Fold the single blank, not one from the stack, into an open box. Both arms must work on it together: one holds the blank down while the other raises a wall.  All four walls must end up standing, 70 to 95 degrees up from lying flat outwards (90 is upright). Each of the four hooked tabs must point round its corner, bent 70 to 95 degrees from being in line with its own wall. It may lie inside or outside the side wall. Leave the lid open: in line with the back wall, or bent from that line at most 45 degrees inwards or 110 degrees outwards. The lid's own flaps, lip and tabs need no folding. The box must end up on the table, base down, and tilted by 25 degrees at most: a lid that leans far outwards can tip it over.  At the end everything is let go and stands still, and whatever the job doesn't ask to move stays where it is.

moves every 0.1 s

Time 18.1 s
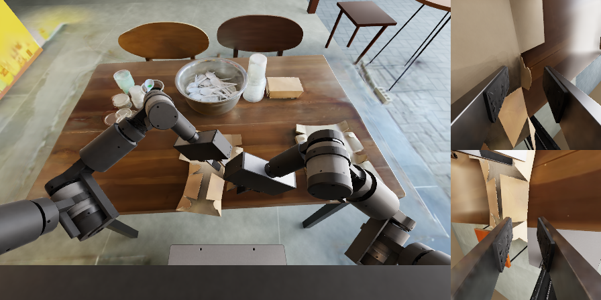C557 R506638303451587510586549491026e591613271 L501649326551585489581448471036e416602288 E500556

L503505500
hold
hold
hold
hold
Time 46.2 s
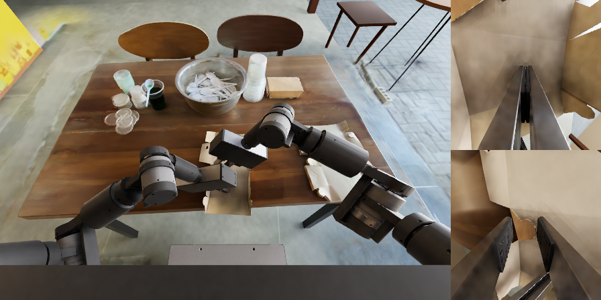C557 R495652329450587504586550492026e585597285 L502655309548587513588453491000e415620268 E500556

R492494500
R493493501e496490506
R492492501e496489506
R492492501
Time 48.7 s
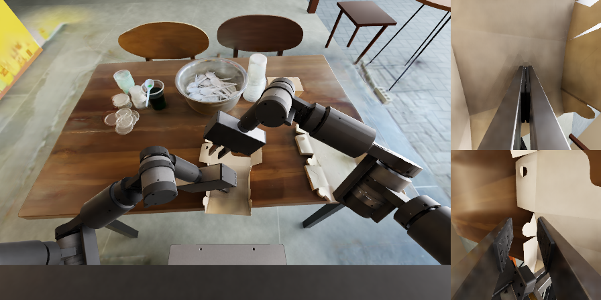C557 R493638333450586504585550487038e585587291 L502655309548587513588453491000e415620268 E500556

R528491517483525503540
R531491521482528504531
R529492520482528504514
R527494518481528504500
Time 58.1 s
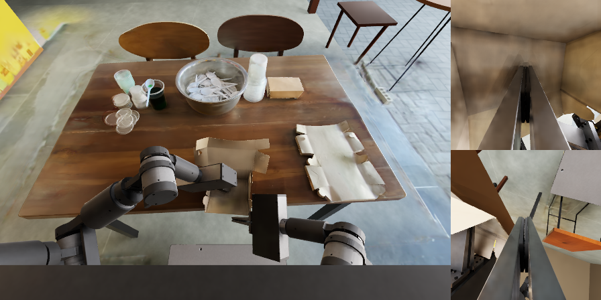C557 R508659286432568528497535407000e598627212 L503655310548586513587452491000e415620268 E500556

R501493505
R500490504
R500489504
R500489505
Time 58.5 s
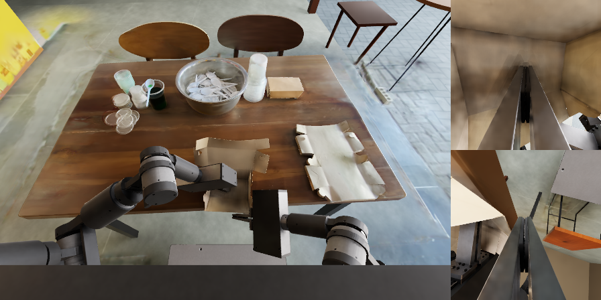C557 R508655288432568527497535406000e597628215 L503655310548586513587452491000e415620268 E500556

R500488506
R501488507
R501489509
R499491511e500501519
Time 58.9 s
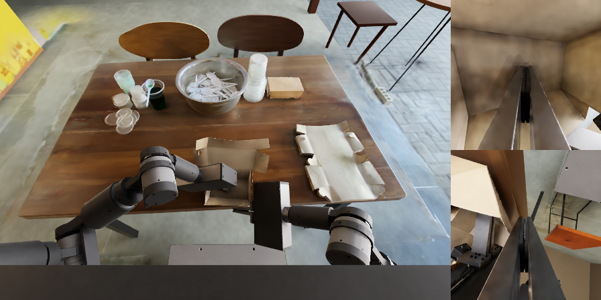C557 R508650292432568528497535406000e595628220 L503655310548586513587452491000e415620268 E500556

R498492511e501501520
R500494509
R500496507
R500498506
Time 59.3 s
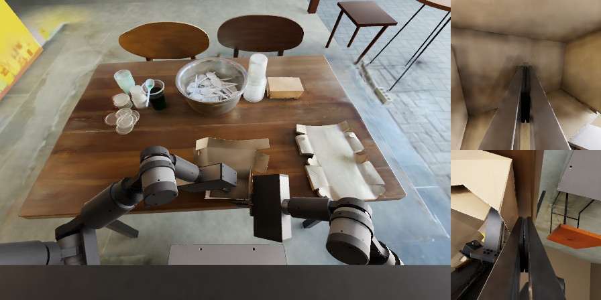C557 R508648295432567528497536407000e595629225 L503655310548586513587452491000e415620268 E500556

R500499504
R501499503
R500500503e505500508
Re505500507
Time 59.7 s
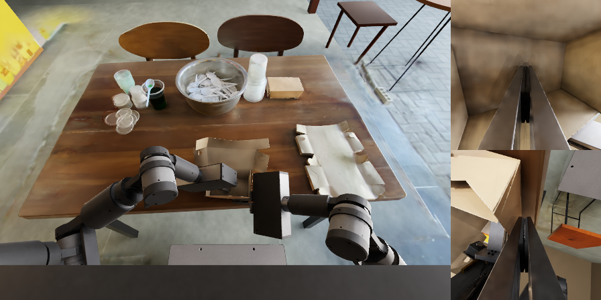C557 R508647297432567528496535407000e596629227 L503655310548586513587452491000e415620268 E500556

hold
hold
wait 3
R500498494 L500496499
R500497487 L499492500
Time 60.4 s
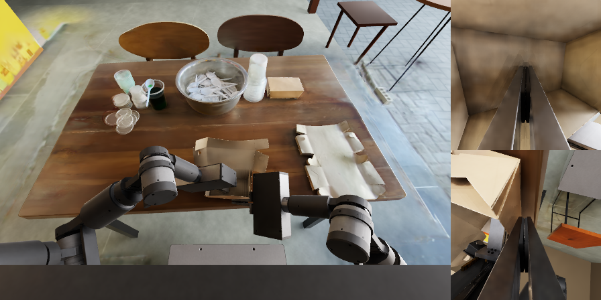C557 R508647295431567528497536407000e596629227 L502654309548587513588453491000e415620268 E500556

R504494484495500500500 L500485499
R509492483491500500500 L502480498
R515488486489500500500 L499473498
R519486488487500500500 L495467497
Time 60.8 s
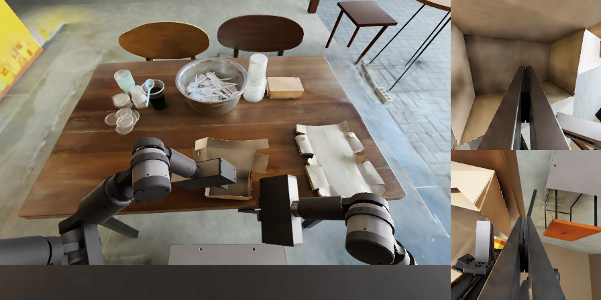C557 R513643288432571518496521402000e596629229 L501645308547587513588453491000e418618271 E500556

R517487493486499500536 L487463492500500502500
R514488496486499500536 L480460488500500504500
R508493499492500500518 L468471491494504502536
R501498500e507499507 L458483494488507499536
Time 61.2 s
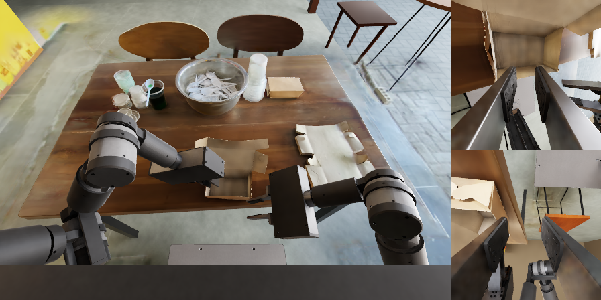C557 R517639287431572507497507400036e595628237 L490631304546589505589455491027e419613276 E500556

Re508499503 L474493497492503499517e481494510
L495498501e490496506
hold
hold
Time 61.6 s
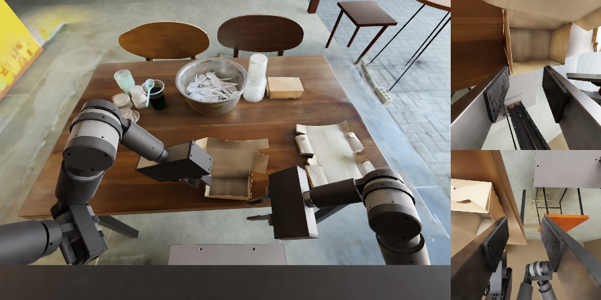C557 R518639286431572507497506400036e596628237 L486630304546589501589455491036e415612279 E500556

hold
hold
hold
hold
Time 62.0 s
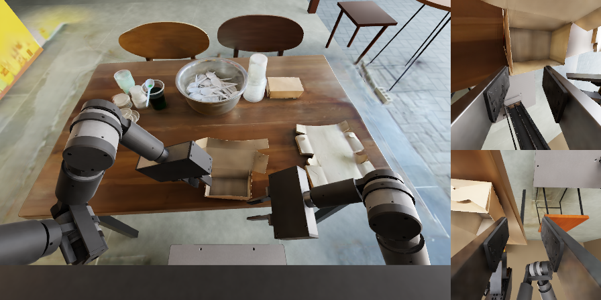C557 R518639286431572507497506400036e596628237 L486630304546589501589455491036e415612279 E500556

hold
hold
hold
hold
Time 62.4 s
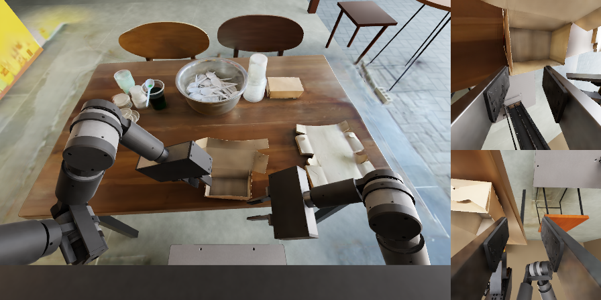C557 R518639286431572507497506400036e596628237 L486630304546589501589455491036e415612279 E500556

hold
hold
hold
hold
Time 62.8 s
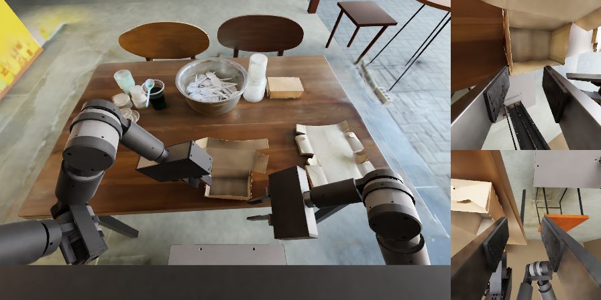C557 R518639286431572507497506400036e596628237 L486630304546589501589455491036e415612279 E500556

done
